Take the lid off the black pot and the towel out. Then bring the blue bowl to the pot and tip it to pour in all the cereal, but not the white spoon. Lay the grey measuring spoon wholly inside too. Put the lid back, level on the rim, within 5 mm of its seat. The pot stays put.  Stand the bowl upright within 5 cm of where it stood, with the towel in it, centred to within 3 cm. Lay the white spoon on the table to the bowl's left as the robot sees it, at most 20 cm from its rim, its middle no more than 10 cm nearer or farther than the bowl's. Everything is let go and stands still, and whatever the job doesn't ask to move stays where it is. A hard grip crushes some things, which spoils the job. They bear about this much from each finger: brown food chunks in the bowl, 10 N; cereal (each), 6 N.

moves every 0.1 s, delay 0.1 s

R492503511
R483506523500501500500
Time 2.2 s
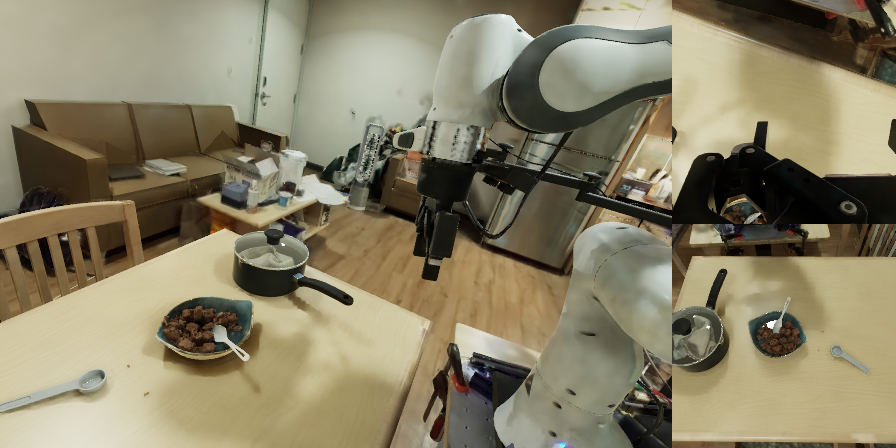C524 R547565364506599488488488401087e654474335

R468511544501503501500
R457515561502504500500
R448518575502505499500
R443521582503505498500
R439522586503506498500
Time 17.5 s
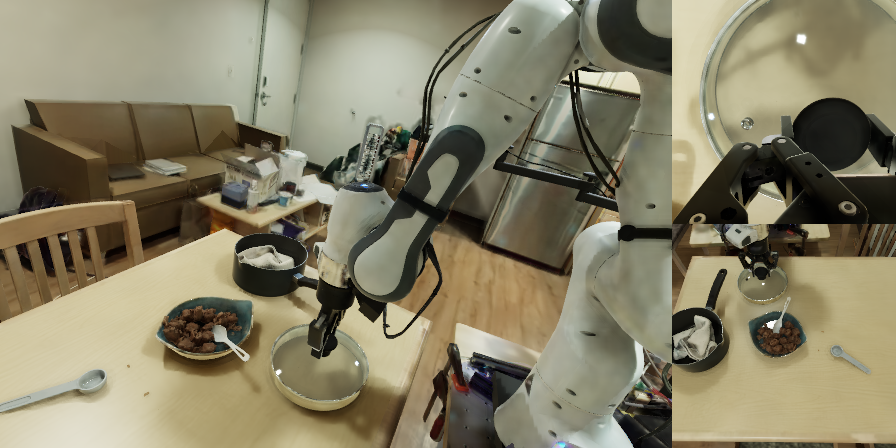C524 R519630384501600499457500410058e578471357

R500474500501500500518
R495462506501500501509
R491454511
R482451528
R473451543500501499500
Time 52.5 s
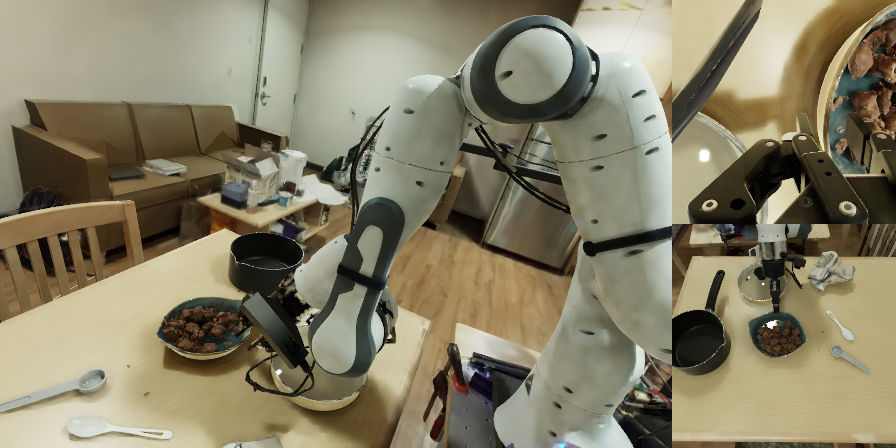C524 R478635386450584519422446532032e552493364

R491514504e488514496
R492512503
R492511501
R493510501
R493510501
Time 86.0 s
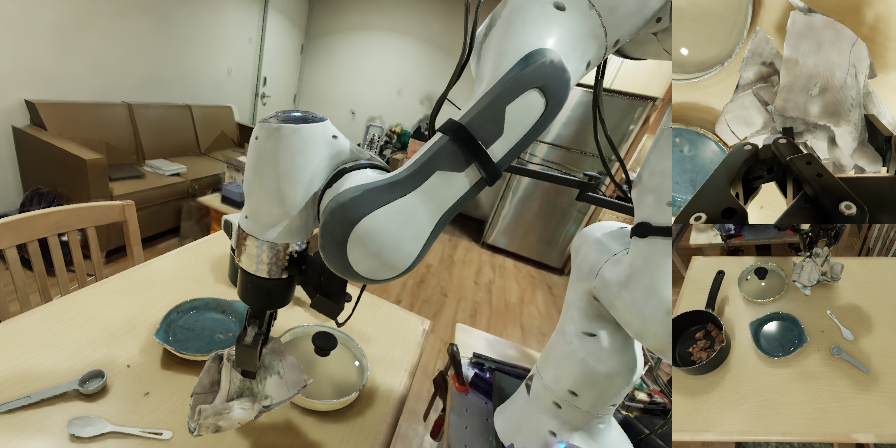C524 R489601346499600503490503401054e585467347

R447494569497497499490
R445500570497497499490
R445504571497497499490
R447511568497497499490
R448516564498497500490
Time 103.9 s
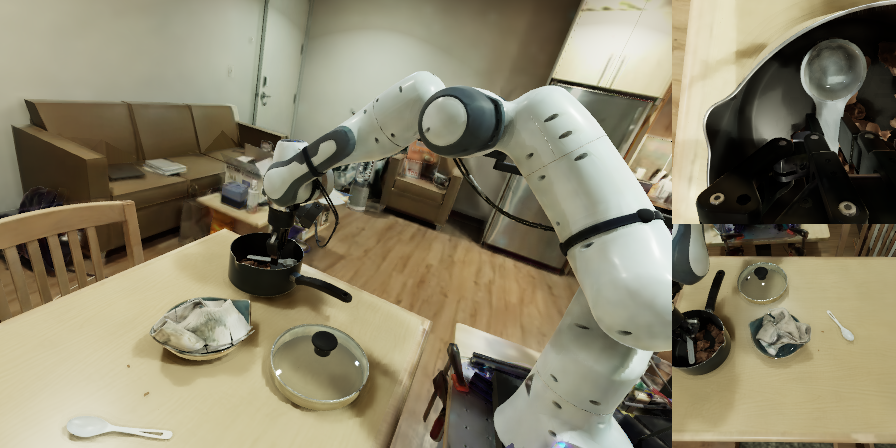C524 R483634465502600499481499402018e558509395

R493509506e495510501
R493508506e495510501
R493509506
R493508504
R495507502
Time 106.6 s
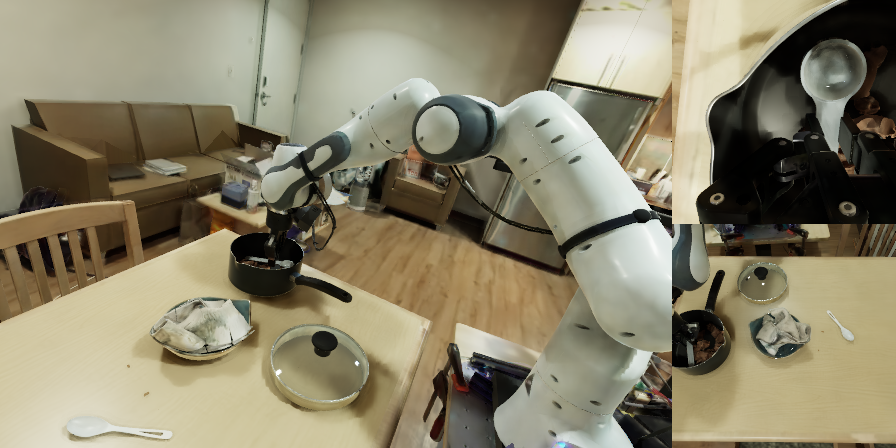C524 R481636466500600500481500402018e557512395

hold
hold
hold
hold
R500501500500500500514
R499500500500500500511
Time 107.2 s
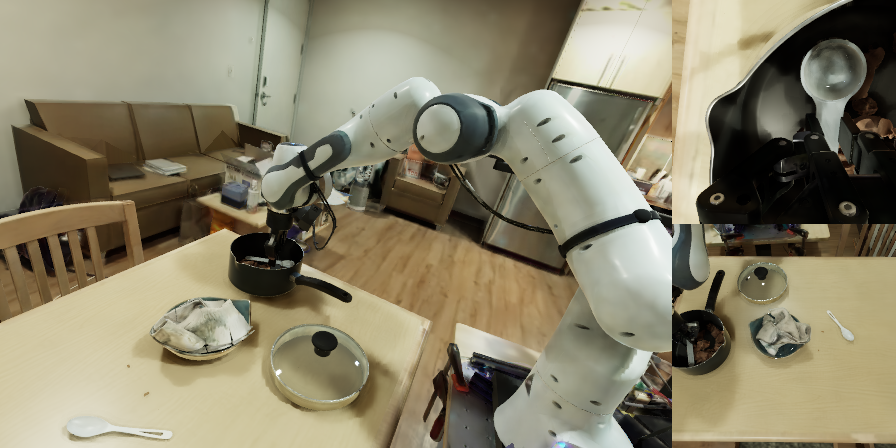C524 R481636466500600500481500402018e557512395

R499487500500500500511
R499473500
R500454500
R500439500
R504437494
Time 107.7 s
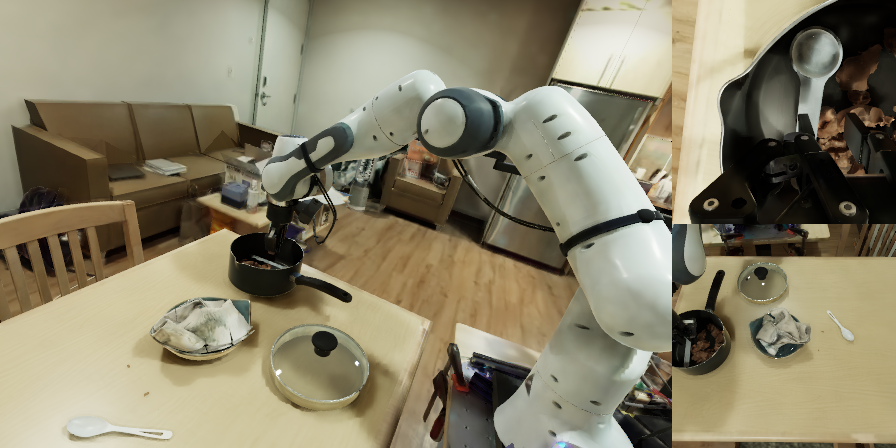C524 R480629467500600500481500402030e558508394

R508441489
R518452471500502499500
R525461455500504499500
R534472435500506499500
R539477423501508499500
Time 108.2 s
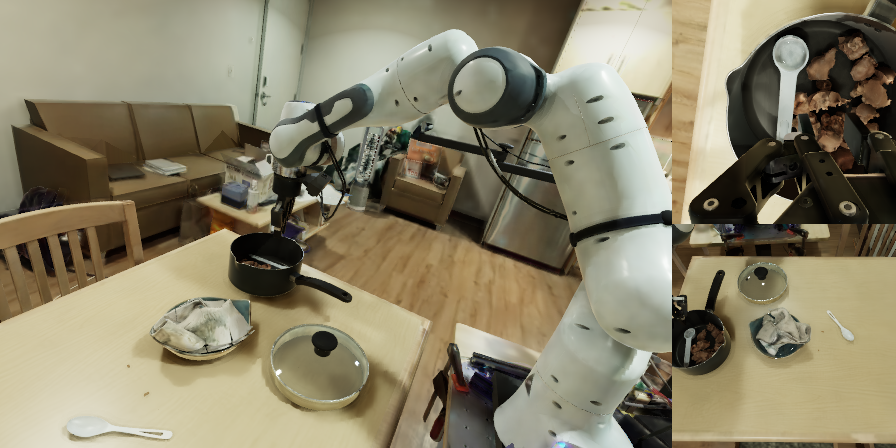C524 R484609460500600498481499402030e565494387

R543484416502509500500
R546489414503510501500
R548494415503511501500
R548496417503511502500
R547499419504511502500
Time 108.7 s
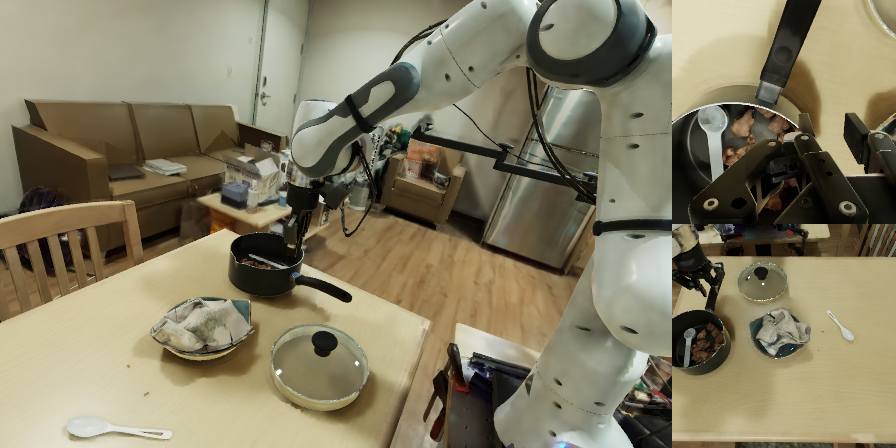C524 R497605429502600497472497404030e576476371

R544501420504511502500
R542503422504510502500
R539505425504509503500
R532506437504507503500
R526506447504506503500
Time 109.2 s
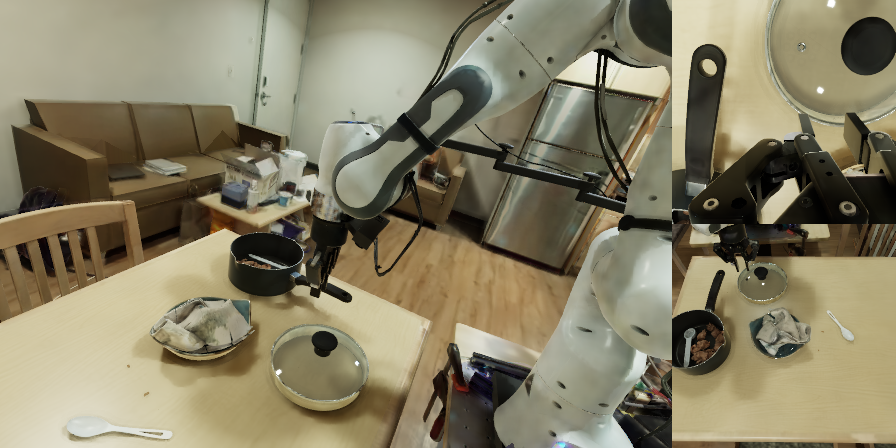C524 R514609398503600496462497407030e589467358

R517505462504505503500
R510504473504504503500
R502504484504504503500
R497505490504503503500
R493502496503502503500
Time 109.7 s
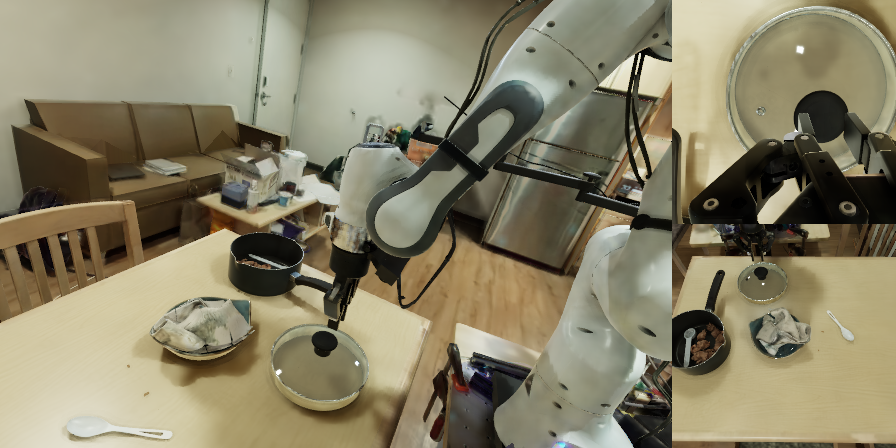C524 R523613383503600497458499409030e596464352

R490500500503501503500
R488497503503501503500
R486496504503501503500
R486496504503501503500
R486496504503501503500
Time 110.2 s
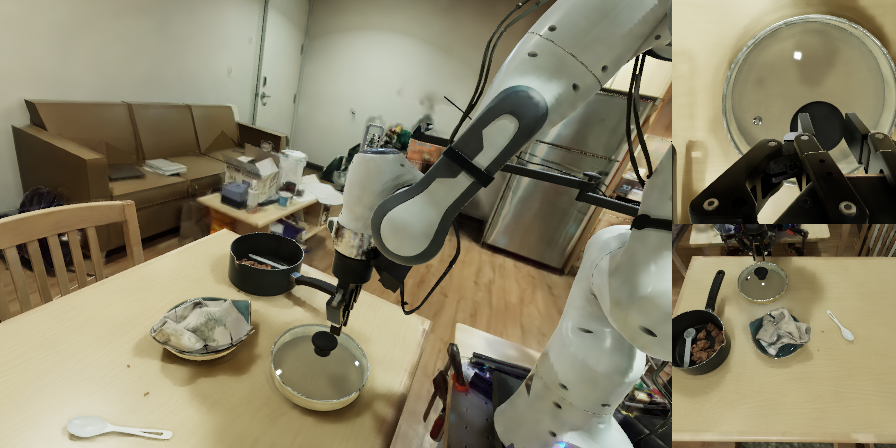C524 R524614382503600497458499409030e596464352

R488497503503501502500
R491497502
R494498502
R497500502
hold
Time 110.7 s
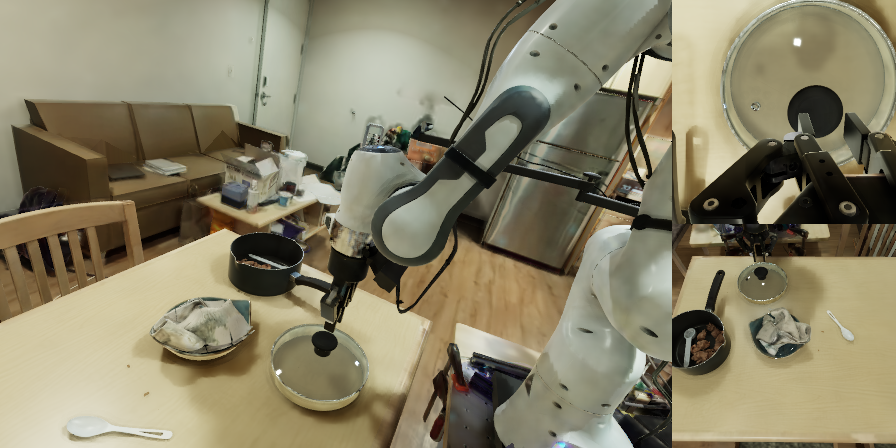C524 R521613383500600500457500410030e596464352

hold
R501502501
hold
hold
hold
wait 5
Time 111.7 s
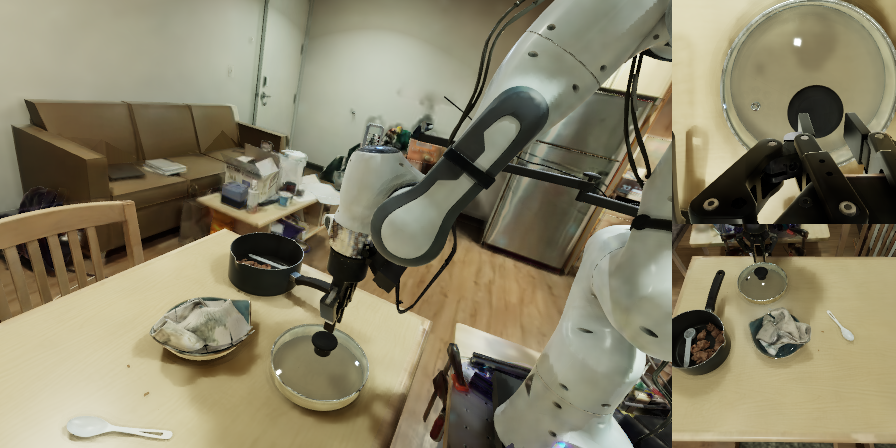C524 R521613383500600500457500410030e595464352

hold
R498510502500500500540
R496520502500500500540
R494529503500500500540
R494534503499500500540
R494533502499500500538
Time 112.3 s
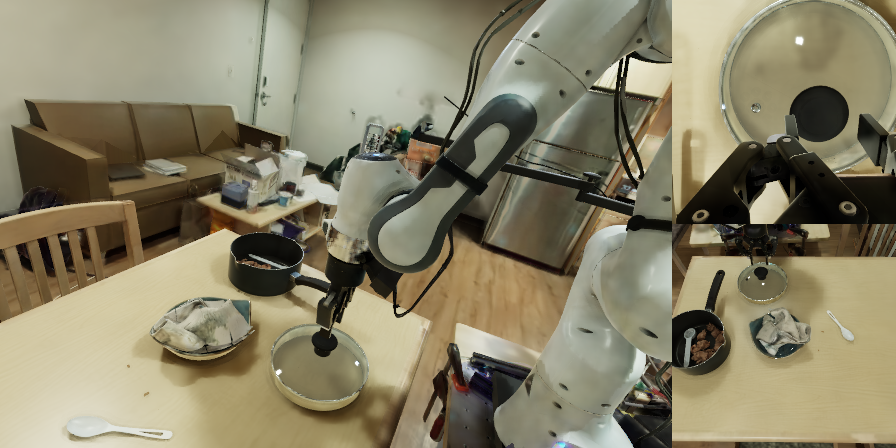C524 R521617383500600500457500410054e591466354

R495529502500500501529
R496523501500500501520
R497519501500500501512
R497514500
R498511500
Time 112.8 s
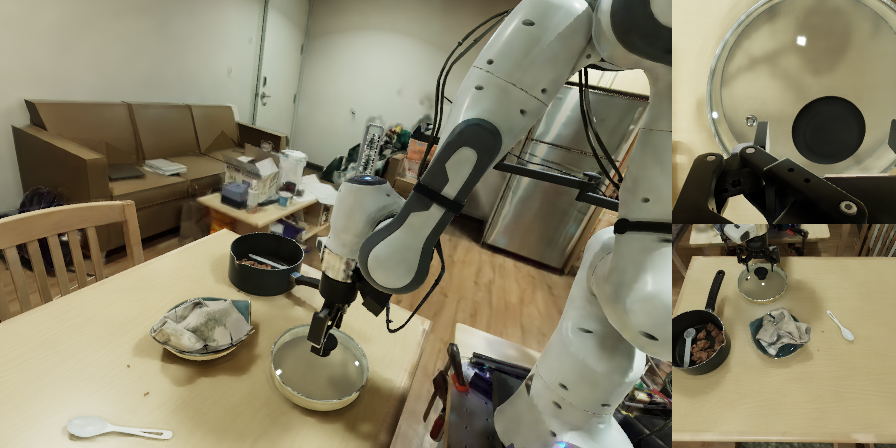C524 R520627384501600500457500410087e582469359

R498507500
R498504500
R498502500
hold
hold
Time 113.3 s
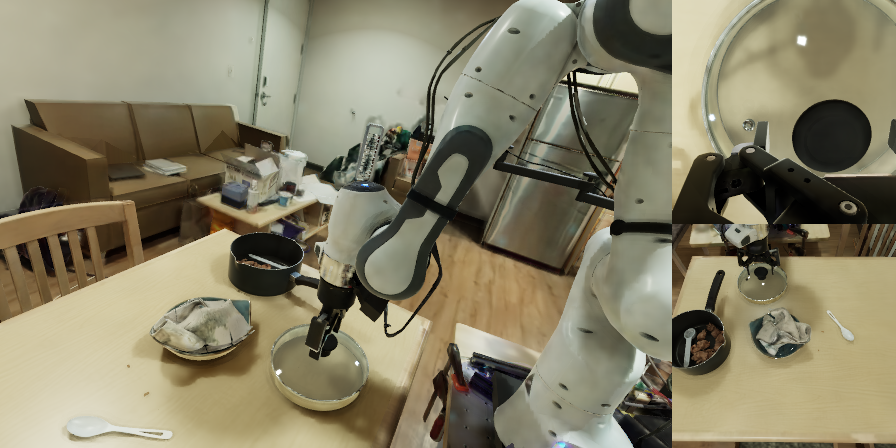C524 R520629384501600499457500410087e579471360

hold
hold
hold
hold
hold
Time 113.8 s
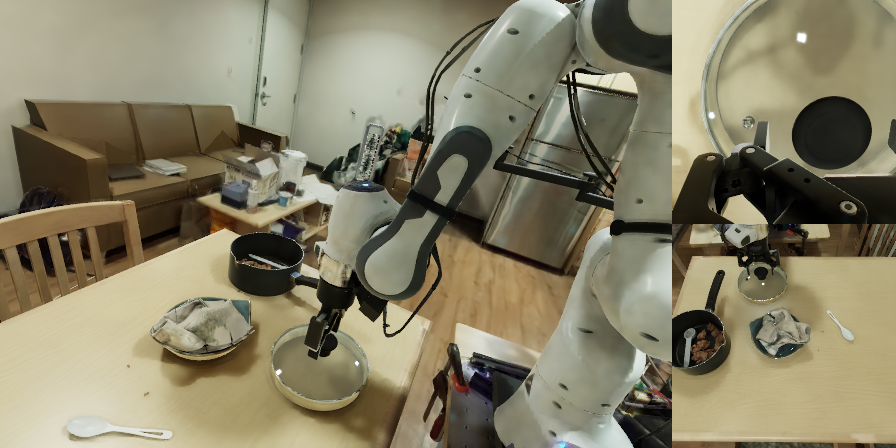C524 R519629384500600500457500410087e579471360

R501500499500500500460
R501499499500500500460
R501499499500500500460
R501499499500500500460
R501499499500500500460
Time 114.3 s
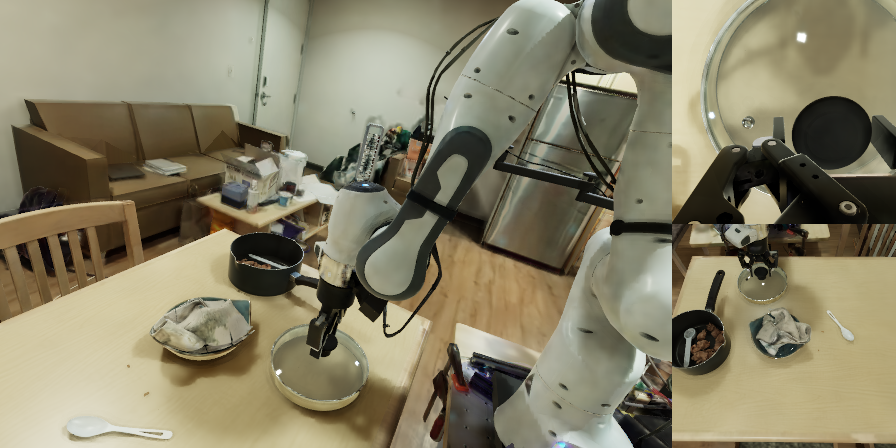C524 R519629384500600500457500410061e579471360

R501499499500500500460
R501499499500500500460
R501499499500500500460
R501499499500500500460
hold
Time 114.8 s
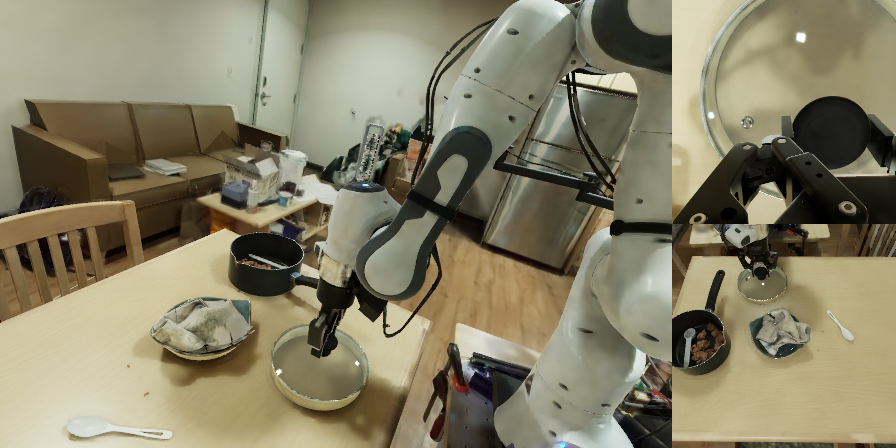C524 R519629384500600500457500410055e580470360

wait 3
R501485499
R501471500
R501446500
R499422501
R498402502
R497391502501500503490
R493388509502499504490
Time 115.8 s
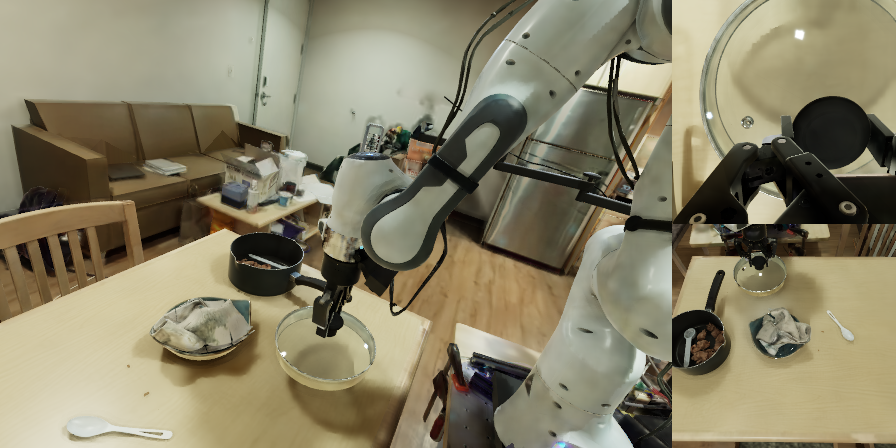C524 R519613385502600500456501410055e593465354

R489391516502499505490
R480403531502499505490
R473415546502498505490
R464438564502498505490
R456457576502498505490
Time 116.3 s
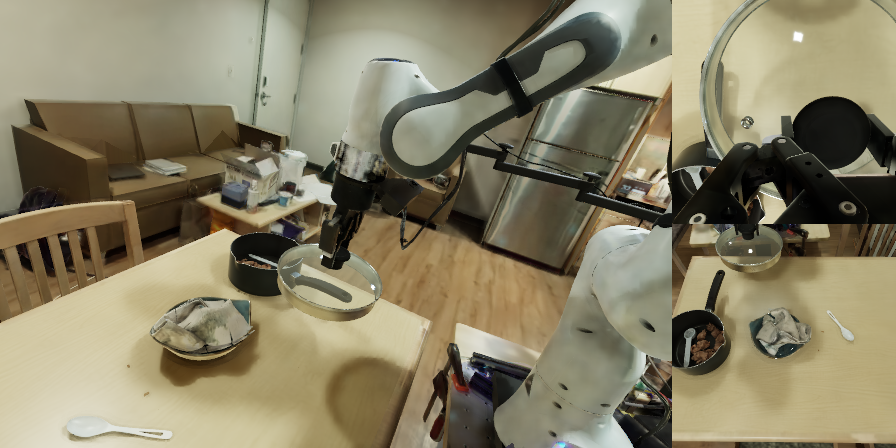C524 R514580393495600505455502411055e613462344

R450479584503498504490
R446496589503497503490
R442512591504497503490
R439522592504497503490
R439530591504497503490
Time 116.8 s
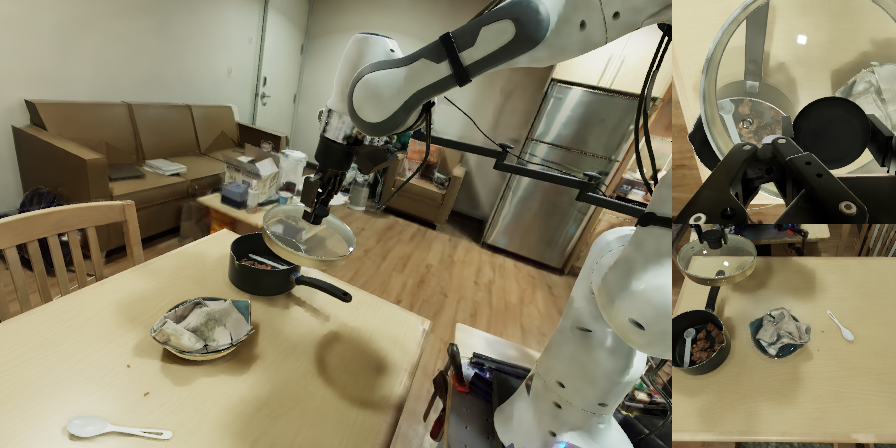C524 R501574419488599509454503411055e601464353

R439534589504497504490
R443535581504497504490
R447534574503497504490
R454529561502497504490
R459524552501497504490
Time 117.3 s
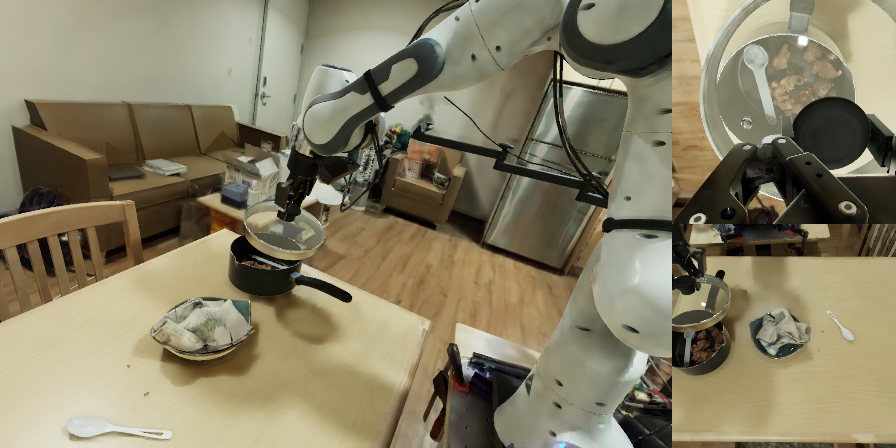C524 R486587445486598515455507411055e580473369

R466517542500497504490
R471513535500498504490
R475509528500498504490
R478508524500498504490
R481506520499498504490
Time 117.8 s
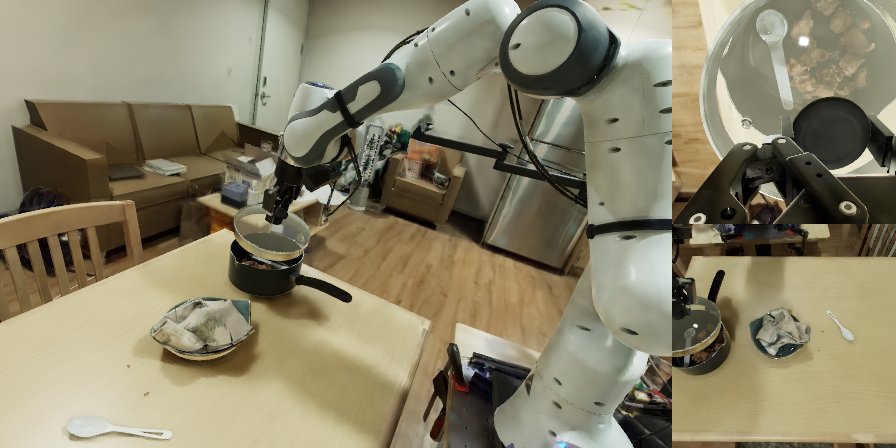C524 R479596456485598516455508411055e571482377

R484506517499498503490
R486502515499498503490
R488499512499498503490
R489497511499497503490
R490495510499497503490
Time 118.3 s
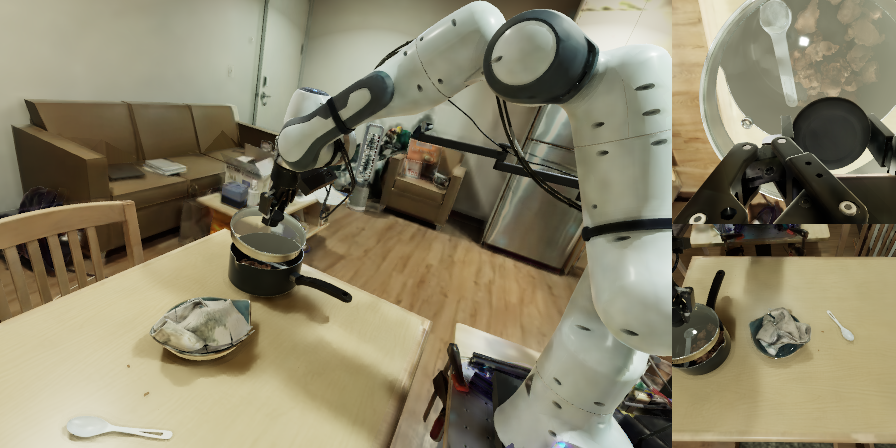C524 R477599459485598516455508411055e568485379

R491495509499498503490
R491495508499498503490
R493497507499498503490
R495499505
R497500502
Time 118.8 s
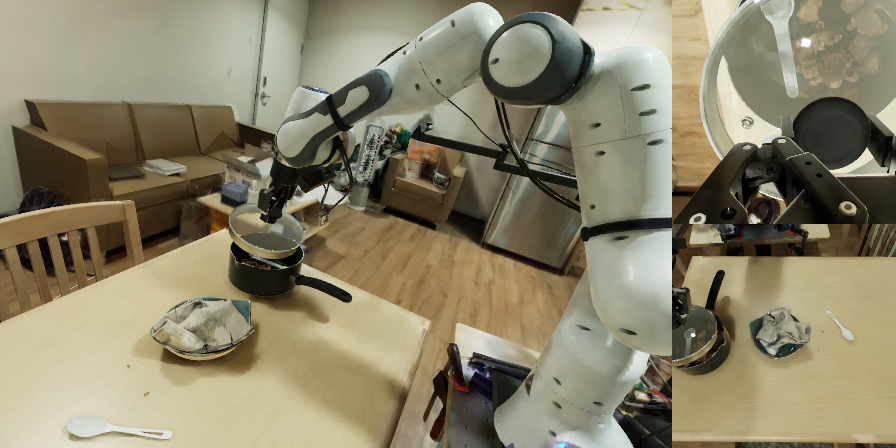C524 R475597461482597516456506410055e568486380

hold
R499500498
R500500498
hold
hold
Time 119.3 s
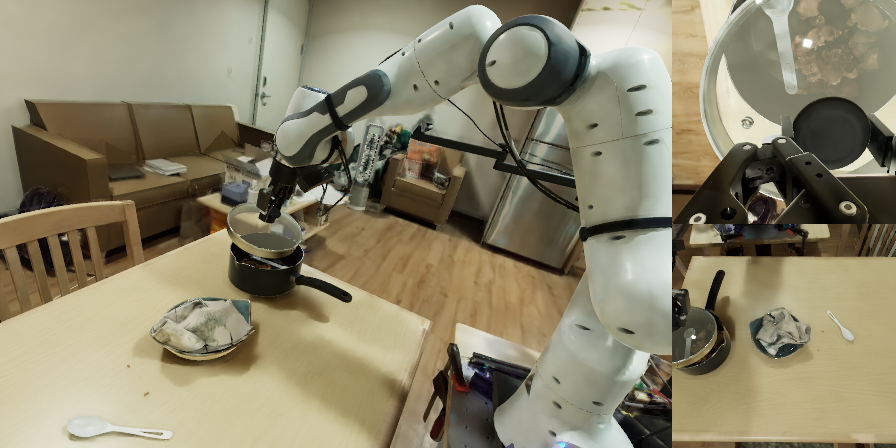C524 R474598462481597515457505410055e568486381

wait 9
R502505499
R503511498
R503517498
R503521499
R503522499
R503522499
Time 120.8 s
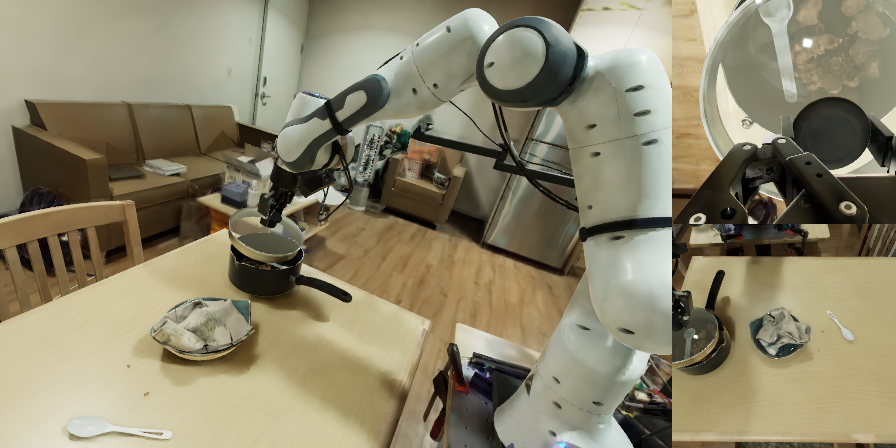C524 R475601461482597514457505410055e567487382

R504518498499500499490
R505515497498500497490
R503512498496500494490
R501512499494500492490
R498513501492500490490
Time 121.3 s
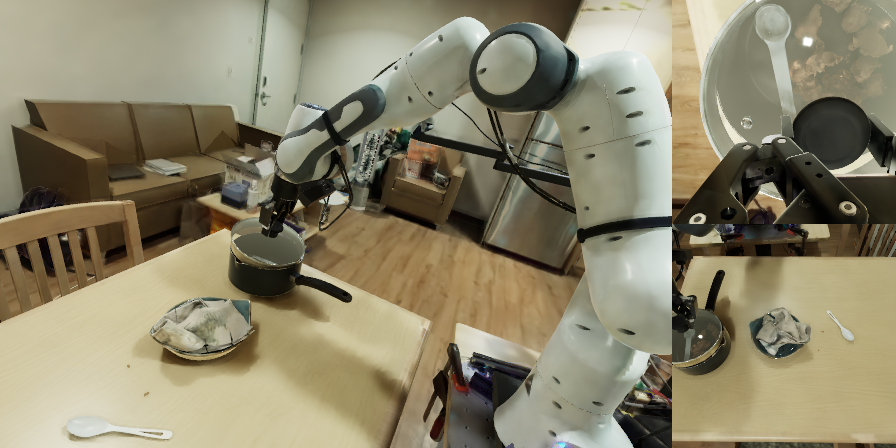C524 R478607459485598512456504410055e566489383

R495514504492500489490
R495517506492500489490
R496520506492500488490
R497517505494500491490
R497513505496500494490
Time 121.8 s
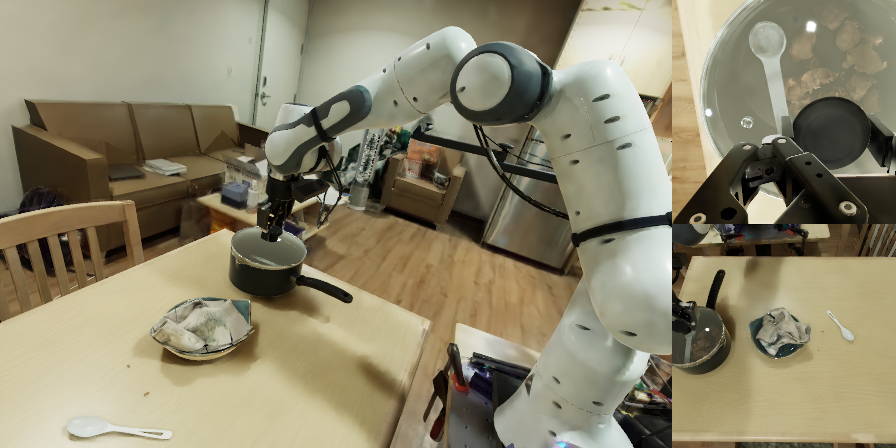C524 R478611459496600502457500410055e562495386

R498508505498500496490
R499504504
R500502504
R500502503
R501502503
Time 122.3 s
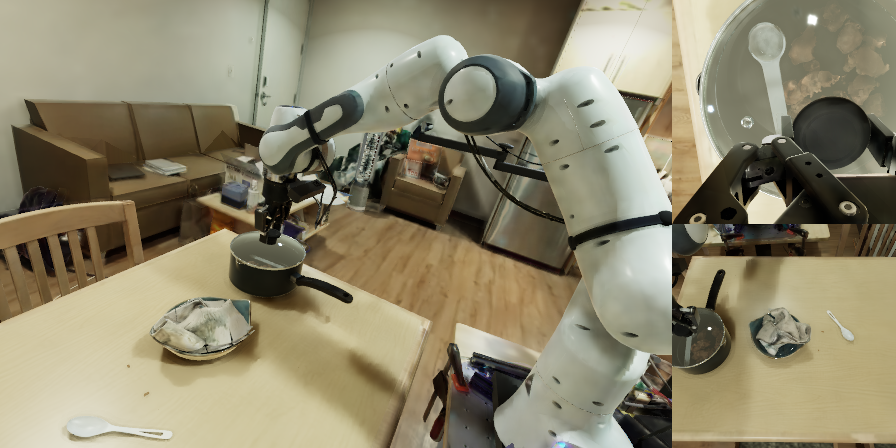C524 R477613460499600500457499410055e560498388

R500502503
R501502502
R501502501
R502501500
R502502500
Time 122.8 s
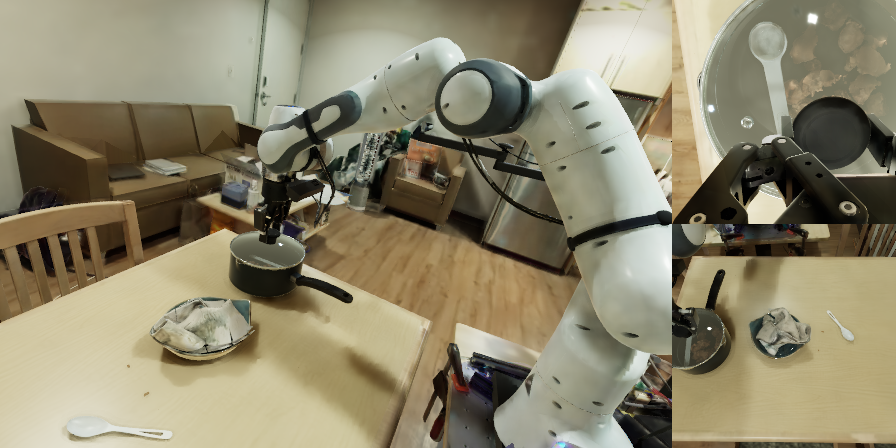C524 R477613460500600499457499410055e560500388

R502502500
R502502500
R502501500
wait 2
R503501500
R505501500
R508501500
R510501501
R510501501
R509501500
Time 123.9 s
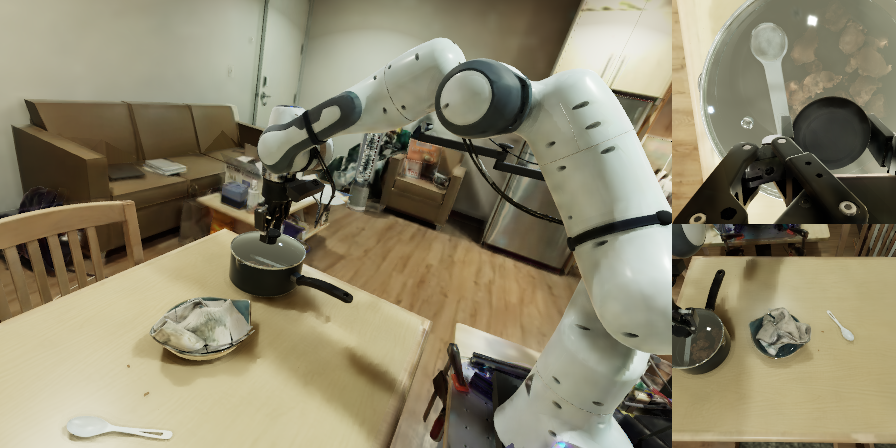C524 R477613461500600500457500410055e560500388

R508501499
R508501498
R507501498
R506501498
R504501498
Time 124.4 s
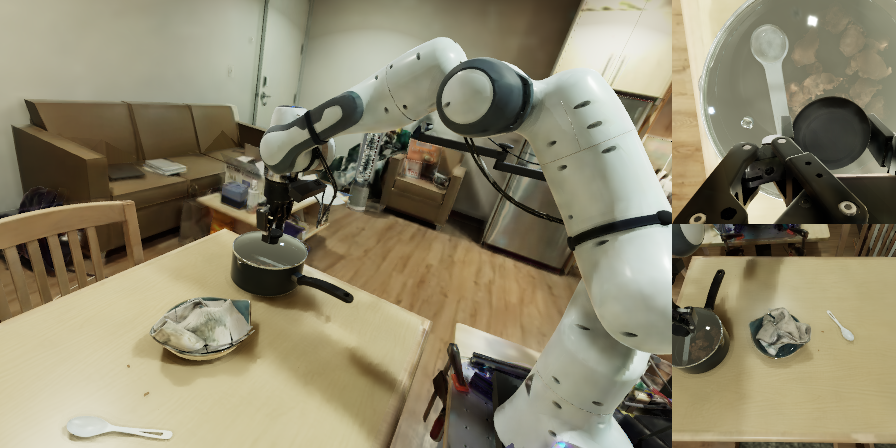C524 R478613461500600500457500410055e560499388

R502501498
R501501498
R499501498
R499501498
R499501498
